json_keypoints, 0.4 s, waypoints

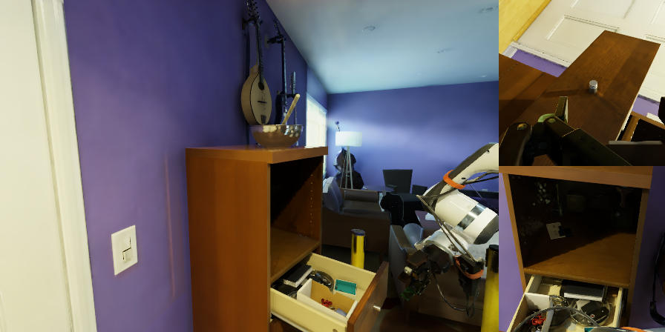R 279 -51 200, 37 79 -49, 0 52 85, 87. Camera 129 704 642, 70 -70 -12, -71 -70 -2
{"arm": {"points": [234.7, -146.6, 257.9, 278.7, -79.2, 154.0, 278.5, -23.4, 245.3]}}

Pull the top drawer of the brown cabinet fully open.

{"arm": {"points": [236.0, -146.7, 257.9, 279.4, -79.6, 153.7, 279.2, -23.3, 244.7]}}
